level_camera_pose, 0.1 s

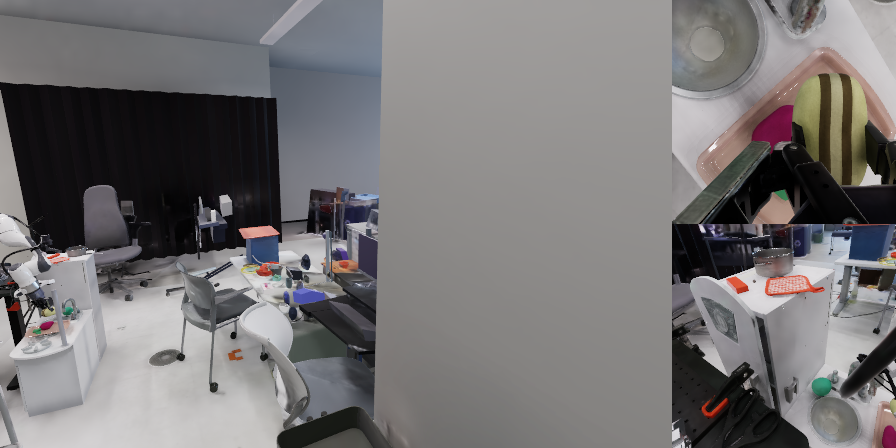R -1840 1020 2054, 22 94 26, 97 -18 -18, 43. Camera 790, 0 22 98, 100 0 0
R040755764522594526597482482043

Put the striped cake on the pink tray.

R051762760524595520596479484003
